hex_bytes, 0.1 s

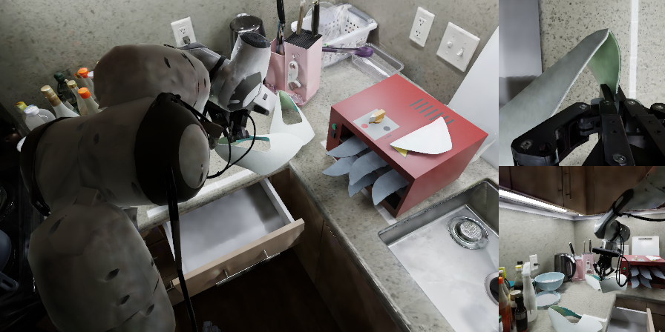R -124 716 669, -29 96 6, -39 -17 91, 6. Camera 862, -8 79 61, 99 10 0

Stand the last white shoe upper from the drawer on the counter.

7F288A8297B97D48E1FF7
